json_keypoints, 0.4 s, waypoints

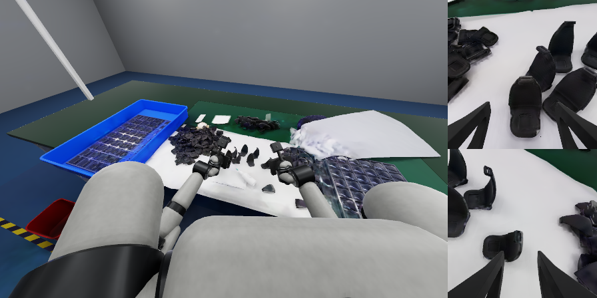R 503 -188 71, 77 2 -63, 21 -95 23, 34. L 564 57 46, 75 -43 -50, -49 -87 0, 67. Base. Camera 64 62 595, 71 1 -70, 2 -100 0
{"right": {"points": [410.3, -189.7, 147.2, 497.5, -162.0, 64.9, 508.9, -213.6, 77.5]}, "left": {"points": [473.2, 107.7, 105.6, 542.3, 18.9, 45.5, 585.2, 94.6, 45.8]}, "base": [0.0, 0.0, 0.000]}

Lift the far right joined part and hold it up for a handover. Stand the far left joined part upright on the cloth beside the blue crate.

{"right": {"points": [430.9, -189.5, 124.4, 517.7, -161.9, 41.8, 529.2, -213.0, 54.3]}, "left": {"points": [492.9, 97.5, 86.4, 561.6, 8.3, 26.1, 604.9, 84.2, 26.5]}, "base": [-0.1, 0.1, 0.000]}
